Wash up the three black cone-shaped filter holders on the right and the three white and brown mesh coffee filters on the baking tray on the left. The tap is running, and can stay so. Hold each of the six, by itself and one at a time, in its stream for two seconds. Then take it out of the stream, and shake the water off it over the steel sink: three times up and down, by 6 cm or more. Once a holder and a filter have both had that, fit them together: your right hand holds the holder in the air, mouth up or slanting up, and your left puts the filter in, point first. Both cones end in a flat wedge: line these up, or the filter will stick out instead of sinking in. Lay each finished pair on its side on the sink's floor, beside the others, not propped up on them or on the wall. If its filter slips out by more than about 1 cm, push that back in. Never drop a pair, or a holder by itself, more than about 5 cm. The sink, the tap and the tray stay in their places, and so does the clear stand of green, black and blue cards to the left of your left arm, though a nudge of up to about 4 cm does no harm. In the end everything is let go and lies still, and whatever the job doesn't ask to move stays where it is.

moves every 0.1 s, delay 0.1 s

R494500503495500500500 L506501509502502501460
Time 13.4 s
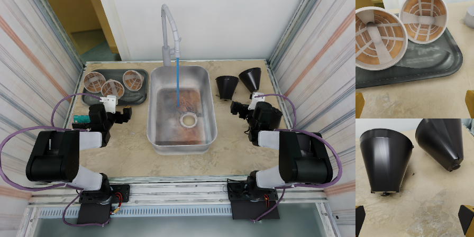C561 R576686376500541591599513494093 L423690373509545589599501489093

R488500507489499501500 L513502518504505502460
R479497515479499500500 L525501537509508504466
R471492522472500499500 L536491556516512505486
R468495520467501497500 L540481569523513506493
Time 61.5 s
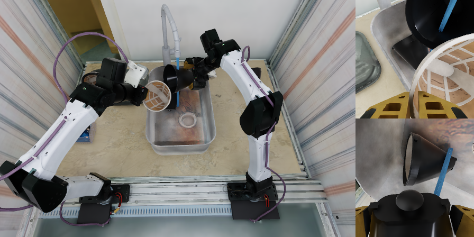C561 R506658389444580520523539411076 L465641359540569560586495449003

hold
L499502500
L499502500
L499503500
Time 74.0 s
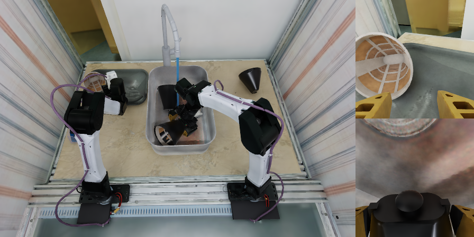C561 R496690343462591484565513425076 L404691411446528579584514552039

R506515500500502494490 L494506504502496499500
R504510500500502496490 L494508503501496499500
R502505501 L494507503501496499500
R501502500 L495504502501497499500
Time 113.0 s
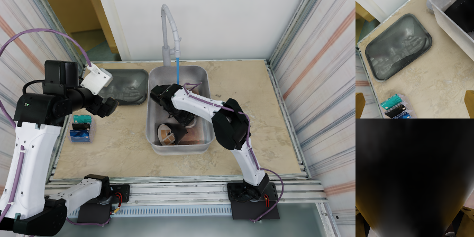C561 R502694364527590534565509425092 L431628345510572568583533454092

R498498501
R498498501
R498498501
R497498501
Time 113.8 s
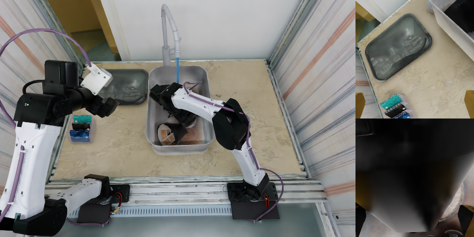C561 R502692365526590534565510425092 L431628345510572568583533454092

R504440486500500505500
R520430483501498508500
R530421485502497513500
R542422486503496515500
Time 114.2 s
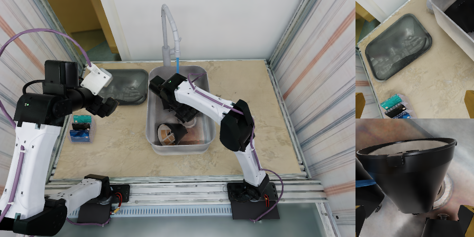C561 R505671363520590539565517426092 L431628345510572568583533454092

R552434489502495514500
R555453490500494513500
R551465490500491513500
R537477492500490513500
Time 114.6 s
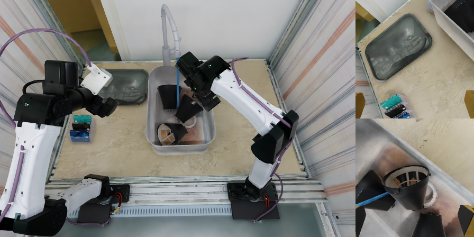C561 R526649361509589544560530426092 L431628345510572568583533454092

R523482495502490513500
R503491498502490510500
R490499501501491508500
R484502505502492507500
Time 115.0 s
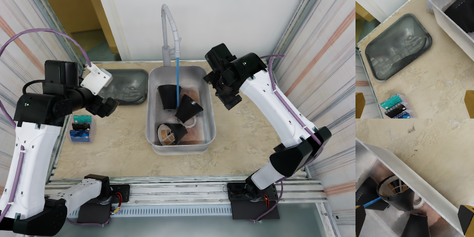C561 R536644358503590544561533428092 L431628345510572568583533454092

R485502506502494506500
R486502506502495506500
R486501506503496506500
R488500506503497506500
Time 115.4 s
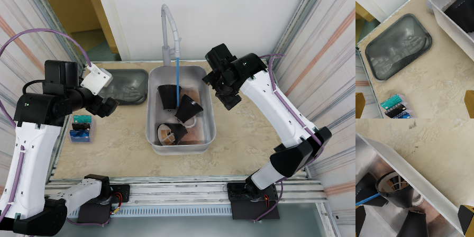C561 R535645358501590543563533430092 L431628345510572568583533454092

R491497506503498505500
R493495505504499504500
R497495503503500502500
R499496501
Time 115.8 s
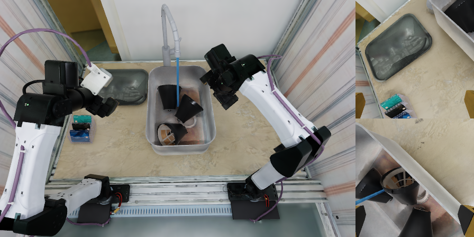C561 R532645360496590544563537432092 L431628345510572568583533454092

hold
hold
hold
hold
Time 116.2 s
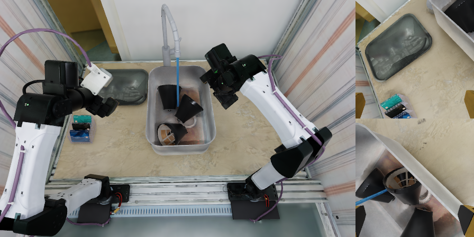C561 R532645360495589545563538432092 L431628345510572568583533454092

hold
hold
hold
hold
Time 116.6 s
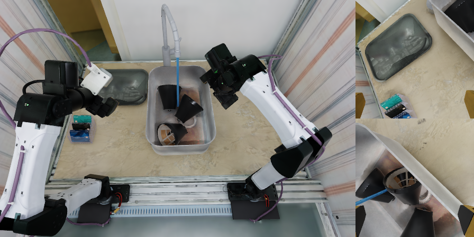C561 R532645360495589545563538432092 L431628345510572568583533454092

hold
hold
hold
hold
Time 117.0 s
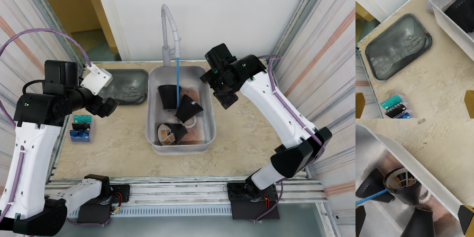C561 R532645360495589545563538432092 L431628345510572568583533454092

hold
hold
hold
hold
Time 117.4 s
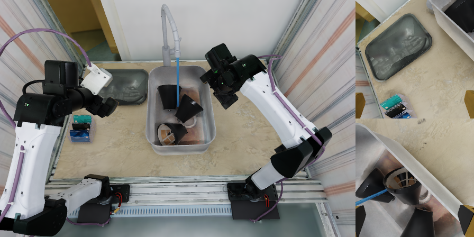C561 R532645360495589545563538432092 L431628345510572568583533454092

done
